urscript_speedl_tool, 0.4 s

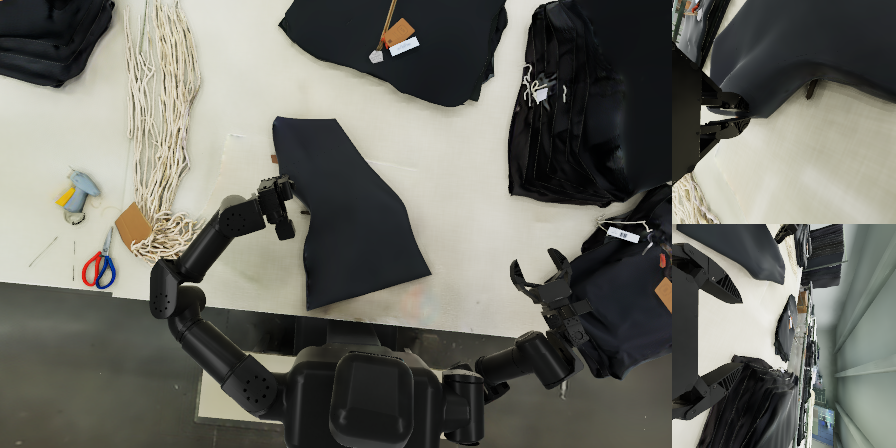R 529 1032 -40, -30 26 92, 95 -2 32, 94. L -161 1175 170, -1 91 40, -97 8 -22, 10. Camera 1232, 1 100 3, 100 -1 0

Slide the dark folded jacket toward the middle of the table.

speedl(in_tool([0.000, 0.000, 0.000, 0.00, 0.00, 0.00]), a=5) # right
rq_move(0) # right
speedl(in_tool([0.076, 0.061, -0.038, -0.17, -0.03, -0.38]), a=5) # left
rq_move(255) # left
